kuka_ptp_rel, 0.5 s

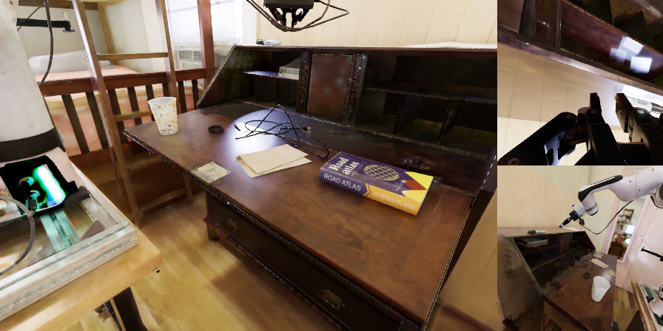R joints -8 23 -5 -90 49 137 -70, 794 -76 306, 58 37 -72, -50 86 4, 18. Camera -31 -639 268, 65 60 -46, 68 -74 -1

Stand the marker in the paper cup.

PTP_REL {A1 -1.69, A2 8.48, A3 3.46, A4 13.21, A5 0.17, A6 -9.50, A7 -6.16}
GRIP(42.6)
